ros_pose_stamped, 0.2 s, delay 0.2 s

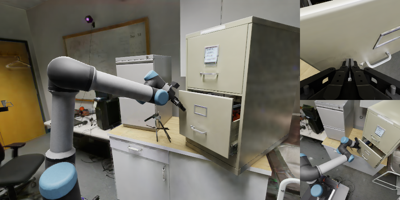R 638 -247 328, 42 -53 -74, -78 -63 0, 1. Camera -202 -540 591, 82 52 -22, 52 -85 -5
pose: {position: {x: 0.6375, y: -0.2470, z: 0.3285}, orientation: {x: 0.840, y: -0.403, z: 0.328, w: 0.157}}
gripper: {position: 0.0012}

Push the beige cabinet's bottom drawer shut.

pose: {position: {x: 0.6592, y: -0.2595, z: 0.3295}, orientation: {x: 0.839, y: -0.404, z: 0.329, w: 0.157}}
gripper: {position: 0.0000}
